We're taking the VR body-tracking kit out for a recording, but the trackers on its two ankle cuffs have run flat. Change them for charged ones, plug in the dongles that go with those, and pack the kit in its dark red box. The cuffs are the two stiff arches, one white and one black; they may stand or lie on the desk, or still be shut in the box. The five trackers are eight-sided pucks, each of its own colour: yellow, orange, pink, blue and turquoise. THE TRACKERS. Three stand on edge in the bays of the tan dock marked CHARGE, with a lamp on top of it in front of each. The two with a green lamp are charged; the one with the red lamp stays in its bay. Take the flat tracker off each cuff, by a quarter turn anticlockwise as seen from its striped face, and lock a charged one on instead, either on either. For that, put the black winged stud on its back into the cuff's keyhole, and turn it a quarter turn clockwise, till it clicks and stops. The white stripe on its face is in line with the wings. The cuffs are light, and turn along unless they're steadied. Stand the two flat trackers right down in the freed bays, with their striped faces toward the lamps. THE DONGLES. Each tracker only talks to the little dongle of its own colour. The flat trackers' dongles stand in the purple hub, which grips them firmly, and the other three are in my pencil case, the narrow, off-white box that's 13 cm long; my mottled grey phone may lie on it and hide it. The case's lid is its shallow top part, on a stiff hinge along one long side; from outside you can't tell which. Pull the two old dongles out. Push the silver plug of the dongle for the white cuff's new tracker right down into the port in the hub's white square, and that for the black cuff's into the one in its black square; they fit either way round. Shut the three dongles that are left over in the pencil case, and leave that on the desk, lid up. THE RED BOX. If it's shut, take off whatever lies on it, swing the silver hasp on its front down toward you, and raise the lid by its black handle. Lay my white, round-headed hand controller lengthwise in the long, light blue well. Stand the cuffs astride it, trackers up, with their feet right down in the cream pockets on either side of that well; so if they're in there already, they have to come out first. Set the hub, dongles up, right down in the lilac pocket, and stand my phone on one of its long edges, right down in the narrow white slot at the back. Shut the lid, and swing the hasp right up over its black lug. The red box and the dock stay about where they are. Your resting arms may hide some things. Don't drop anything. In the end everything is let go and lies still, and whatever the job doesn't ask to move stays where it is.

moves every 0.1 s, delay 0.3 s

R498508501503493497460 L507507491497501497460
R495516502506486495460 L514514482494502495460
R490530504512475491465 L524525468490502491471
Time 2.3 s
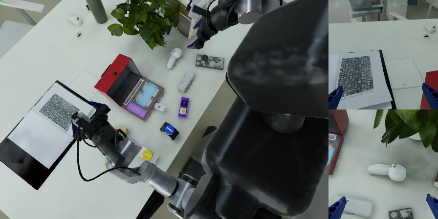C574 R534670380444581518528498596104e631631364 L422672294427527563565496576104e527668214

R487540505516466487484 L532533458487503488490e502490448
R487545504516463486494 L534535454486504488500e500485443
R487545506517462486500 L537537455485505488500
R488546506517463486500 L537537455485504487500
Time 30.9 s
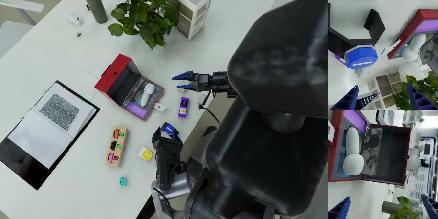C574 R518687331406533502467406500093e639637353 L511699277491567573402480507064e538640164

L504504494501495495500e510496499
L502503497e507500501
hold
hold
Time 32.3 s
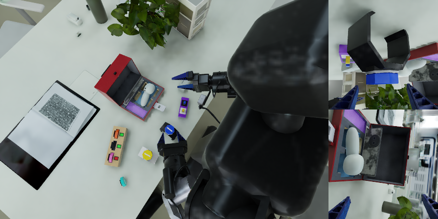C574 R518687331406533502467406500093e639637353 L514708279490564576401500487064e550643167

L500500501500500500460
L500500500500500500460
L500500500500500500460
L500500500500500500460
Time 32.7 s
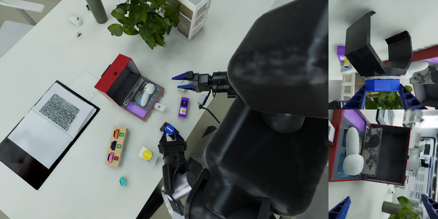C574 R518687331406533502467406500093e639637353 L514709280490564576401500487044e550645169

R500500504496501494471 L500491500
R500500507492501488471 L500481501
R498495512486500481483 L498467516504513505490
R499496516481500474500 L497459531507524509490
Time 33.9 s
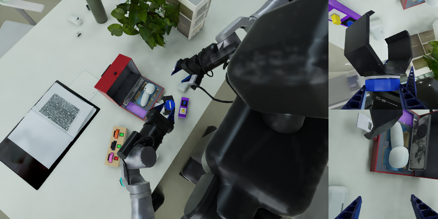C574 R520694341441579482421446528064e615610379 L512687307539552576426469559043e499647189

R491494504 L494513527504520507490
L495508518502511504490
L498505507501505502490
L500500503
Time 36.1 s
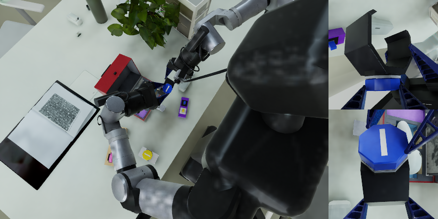C574 R513701340453583470416468545048e602614380 L509691326566552554468454583043e486646230

R510504489484521494490 L500500500484487483490
R510502488485522493490 L500499500482486483490
R510501487485523492490 L500499500481486484490
R509499485486522490490 L500499499481487486490
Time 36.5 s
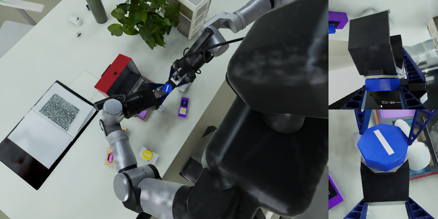C574 R516703337449580467429483568048e606615379 L509691326568547556449476583044e487647230

R508498485487521489490 L500499499481488487490
R506496487490519490490 L500499500482489490490
R505495489492517491490 L500499500483490492490
R503495491494514492490e500512496 L500498500487491495490
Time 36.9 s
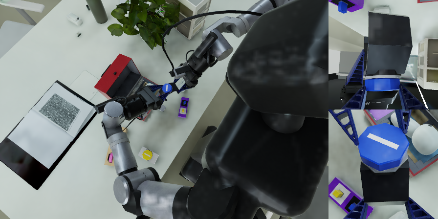C574 R521703331449580467456509589048e609619378 L509691326568547556431514571044e487647228

R502496492496512493490e498512496 L500499500489493497490
R501497496498506497490 L500499500494496498490
R499498499
R499498500
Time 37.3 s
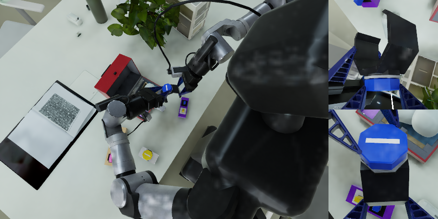C574 R523702326453584471484524596048e609623377 L509691326565553554425539553044e485646226

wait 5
L497494501
L494488502
L485484496500504505490
L477485487499507510490
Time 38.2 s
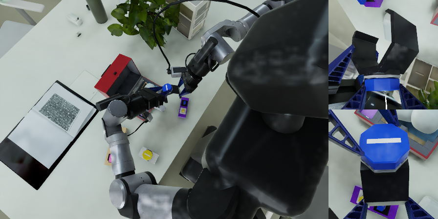C574 R523701326453584471484524596048e609624376 L509690326565553554424540551044e484645225

L467497474496513521490
L462511463494520530490
L461514460494522532490
L462515460493521532490
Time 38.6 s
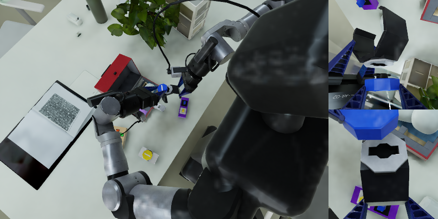C574 R523701326453583471484524596048e609624376 L500686320561565545424530558044e479638225

L462515459493521532490
L462514459493522532490
L462514459493522532490
L463514459493523531490
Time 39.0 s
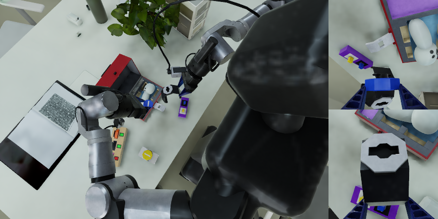C574 R523701326453583471484524596048e609624376 L483693302533592522438503579044e474627222

L463514459493522531490
L464514459493522531490
L466515458492522531490e504504473
L466516459492522531490e508508470
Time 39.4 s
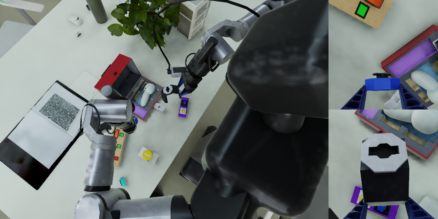C574 R523701326453583471484524596048e609624376 L466699285489599507468490594044e472622214

L470516461493520528490
L472517463493518525490
L485518476495511515490
L497520488498504505490
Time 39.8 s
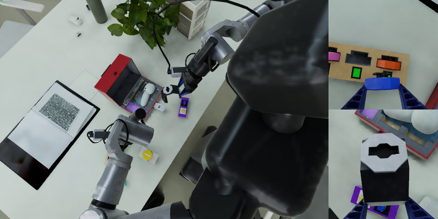C574 R523701326453583471484524596048e609624376 L450705268447584507504494600044e474623205

L498510498
L499504497
hold
hold
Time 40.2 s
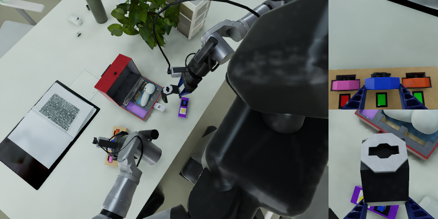C574 R523701326453583471484524596048e609624376 L446711262437577510515500599044e476626199

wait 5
L501502500
L503504500
L503507500
L501508500
L500509500
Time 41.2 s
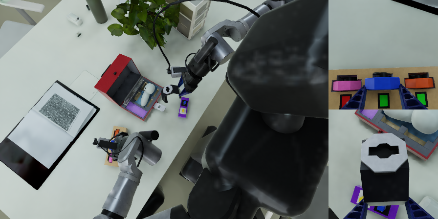C574 R523701326453583471484524596048e609624376 L446712262436576510515499599044e477626199

L501509500
L501509500
L501508500
L501507500
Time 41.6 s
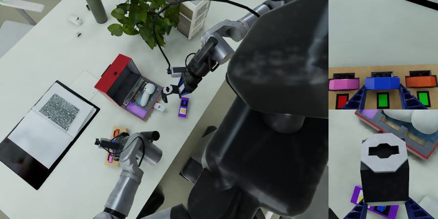C574 R523701326453583471484524596048e609624376 L446715262436576510514500599044e477628200

L501506500
L501505500
L501504500
L501503500
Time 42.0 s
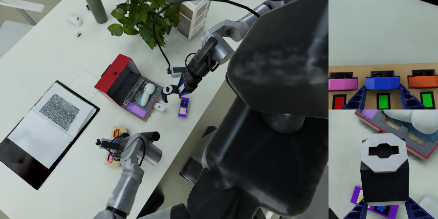C574 R523701326453583471484524596048e609624376 L446718262436576510514500599044e478630200

hold
hold
hold
L501500500500500499518
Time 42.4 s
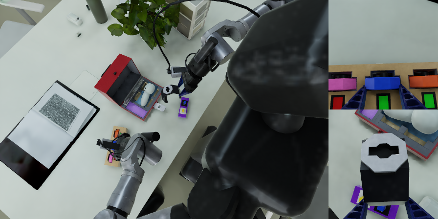C574 R523701326453583471484524596048e609624376 L446719262436576510514500599044e478630200

L501500500500500499518
L501500500499500500515
hold
hold
hold
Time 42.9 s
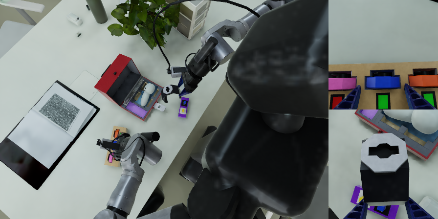C574 R523701326453583471484524596048e609624376 L446719262437577509514500599060e478630200

hold
L507491498
L515482497
L519478477501489500500
L520478456501479500500
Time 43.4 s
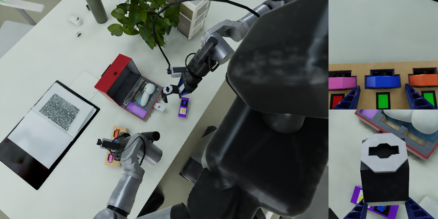C574 R523701326453583471484524596048e609624376 L447718261437577509514500599060e478630200

L523490443500475500500
L523499440500473500500
L522509442500475499500
L519514448500477500500e517510479
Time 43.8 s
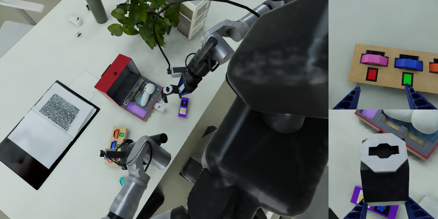C574 R523701326453583471484524596048e609624376 L456710245436576493488500599060e480629194

L513513464500484500500e513509486
L508510478500491500500
L502504491500496500500
L500501497
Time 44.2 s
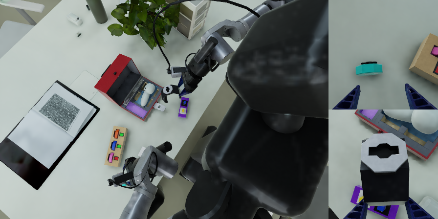C574 R523701326453583471484524596048e609624376 L463714226441577474459500591060e484632188

hold
hold
hold
L495505500
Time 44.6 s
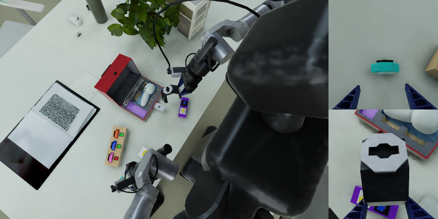C574 R523701326453583471484524596048e609624376 L465716222443577470454500589060e486633186

L491511499
L488514496500501501500
L488515495
L491513494
L493509495
L497505497500500500460
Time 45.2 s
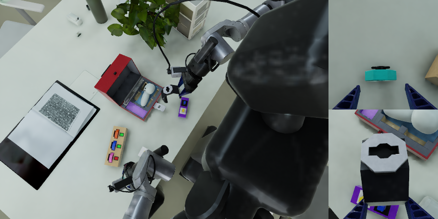C574 R523701326453583471484524596048e609624376 L461721222443577472455499589060e486633186

L500502499500500500460
L500501500499500500460
L501501500499500500460
L501501500500500500460
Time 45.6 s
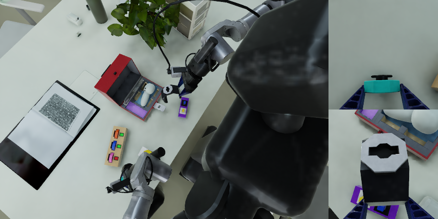C574 R523701326453583471484524596048e609624376 L458724220442577471455499589045e486633186

L501501499500500499460
hold
hold
hold
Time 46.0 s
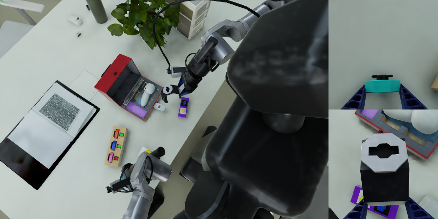C574 R523701326453583471484524596048e609624376 L458724220442576471455500589044e486633186

hold
R492501494502499504490 L502491501
R485502488505498508490 L503481502501500499490
R474503471508494515490 L509474524507503490490
R464505463512492521490 L518473543513505480490
R462506456512492522490 L519469558518506477490
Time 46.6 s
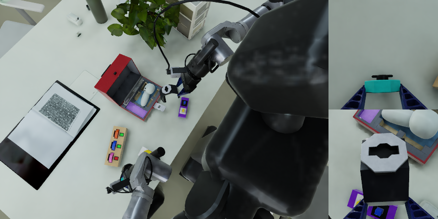C574 R519702325448582474482519597048e608629373 L459720220443577471455500589044e485629185

R462507457512492522490 L520468559518506475490
R466507462511493520490 L520467559518506475490
R471507467510494517490e501533457 L518467558518505476490e495489503
R481506478507496511490 L518468558518505476490e496501507
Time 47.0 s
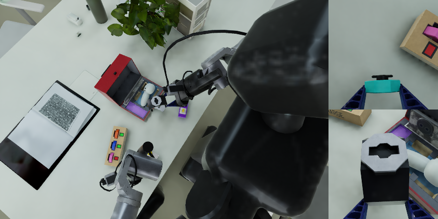C574 R504703312428567481470494595048e606645363 L468711237469595490460497592044e482619184

R489505486503498506490 L519469558518505475490
R494502494501499503490 L519469557517505474490
R499501496 L519469557517504474490
L519472553516504475490
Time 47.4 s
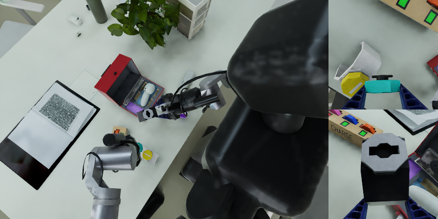C574 R494705301416552483466475591048e606657349 L478698261508598518466486593044e479615186

L519474550515505476490
R499499498 L509493535509503485490
R499499498 L499510521504501493490
L499510507501500497490
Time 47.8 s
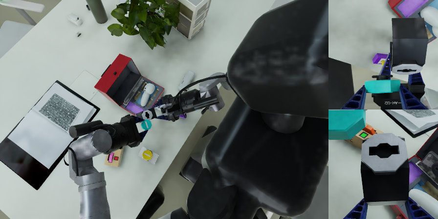C574 R493705300415550483466474591048e606658347 L488686285546580539466475591044e476623196

L500503501
hold
hold
hold
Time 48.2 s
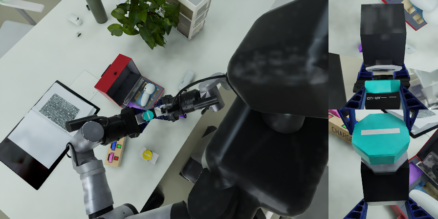C574 R493705300415550482466475591048e605658347 L489687292554572543465473590044e476629204

L499501502501501499490
L498503503501502499490
L498504502
L499504501
L500504501
L500504501
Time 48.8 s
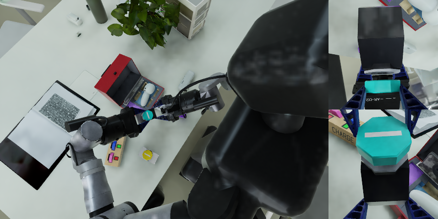C574 R493705299415550482466475591048e605658347 L488688293555571543465472590044e476630205

L500504500
L500504500
L500504500
L500503500
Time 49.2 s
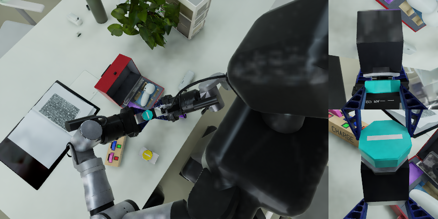C574 R493705300415551483466475591048e605658347 L488689293555571543465472590044e476631207

hold
hold
hold
hold
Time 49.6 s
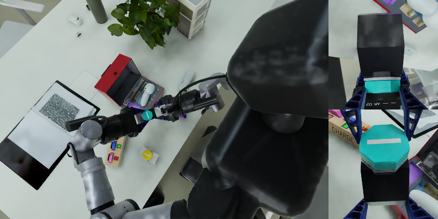C574 R493705299415550482466475591048e605658348 L487690293555571543466472590044e477631207

R499498504506496501490 L500501500503505503490
R497497507512493502490 L500501500507510506490
R496495510517491502490 L499500501510513509490
R496493510519489502490 L499500501511515511490
R495490510521488501490 L500499501512517513490
R494489511523487500490 L500499501512517515490
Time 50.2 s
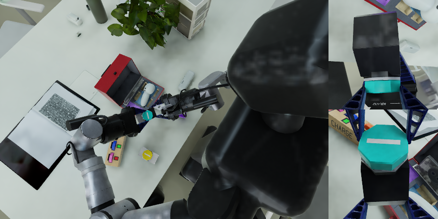C574 R492705302416551483461463584048e603657351 L487690293555572543477464590044e477631207

R494487510523487498490 L500498501511517516490
R495487508523488497490 L500499501510517517490
R495486507521488496490 L500499501508516517490
R495487505519489494490 L500499500506514517490
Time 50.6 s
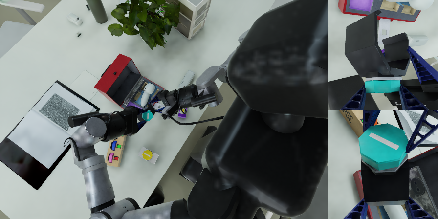C574 R490701307419557486446438556048e593650359 L487691294549576541513446583044e476631207

R494487504517490494490 L499498501505512516490
R495489502515491494490 L499498500503511515490
R496491502512493495490e478492499 L499499500502509512490
R497493501510495495490e481494497 L500499500501507510490
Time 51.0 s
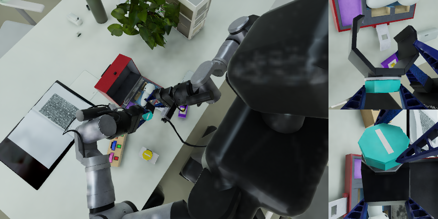C574 R489697309425566491435430530048e582644363 L487690294540583540540445574044e476629206

R498496500505498497490 L499500500501504506490
R498497500
hold
hold
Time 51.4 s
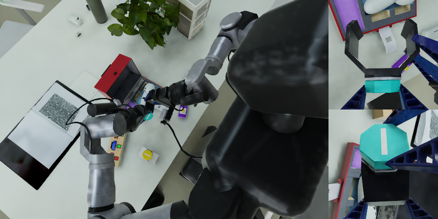C574 R488694310432573495427432512048e573641363 L488690294531587537557451567044e475627206

L499500500500500500518
L499500500500500500518
L500500500500500500515
hold
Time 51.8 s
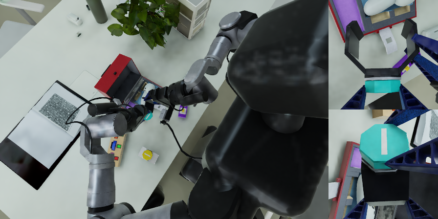C574 R487694310432573496427432511048e572640363 L487690294530588537558452566045e475627206

hold
hold
L497490496
L494481492
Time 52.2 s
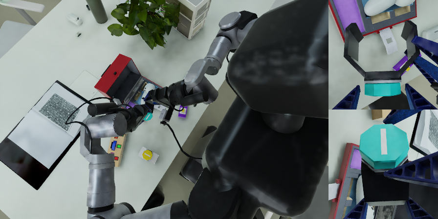C574 R487693309431573495427432511048e572640363 L487690294530588537558452566060e475626205

R501503505495508502490 L494486495
R502505510489516504490 L498495499
R506511515480527506490 L486503492498510505471
R506513519474536509490 L470507485496520510471
R509517521472539508490 L458521484494527514482
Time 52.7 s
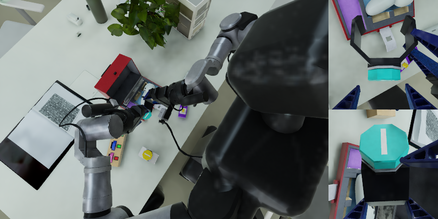C574 R487694311429571497430431521048e575643362 L486686292530588538557452566060e474624205

R509516521472539508490 L453533484493532516500
R508515522473539509490 L453537483492533517500
R508515522473539509490 L452536483492533517500
R508516523473539509490 L457533484493530515500
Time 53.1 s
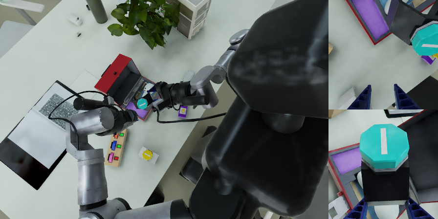C574 R489698320423563511465443574048e587654353 L473692286525594523584467544031e472622211

R508515523473539509490e516518457 L461530486494527514500
R508521519477533507490e511513463 L473521491496519510500
R507526515481526506490 L485513495497511505500
R504527508491513503490 L493505498499505503500
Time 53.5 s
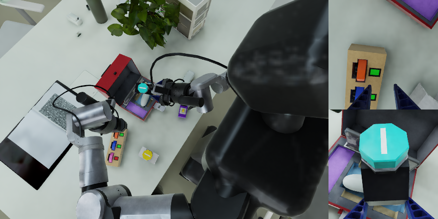C574 R492704330428561533529484594048e597663338 L451708278505600503600495495031e472623220

R502526502498504500490 L498501500e502505500
R501515499 Le502505500
R501505498e499499505
Re499499506
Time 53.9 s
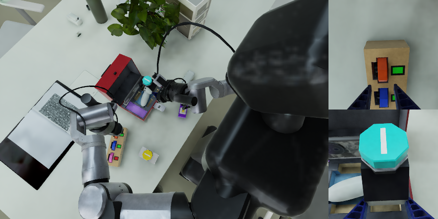C574 R493713335433564539551501586048e599666329 L447711277500600500599500485031e472624222

hold
hold
hold
hold
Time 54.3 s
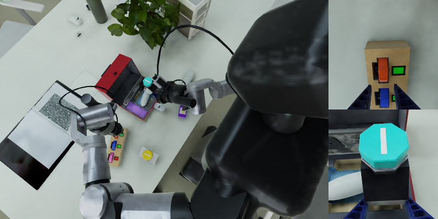C574 R493716335434564539551501586048e599666329 L447711277500600500599500485031e473625221

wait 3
R501502499
R502505498501499501490
R502508498
R503510498
R502509499
R501509498e498499506
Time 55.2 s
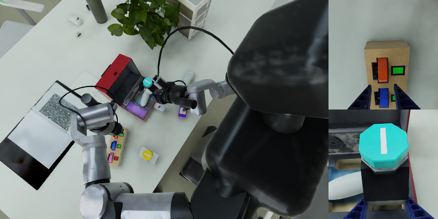C574 R493717334433563539551501586048e600666330 L447711277500600500599500485031e473625221

R501509498e497498507
R500507500
R500506500
R500505500
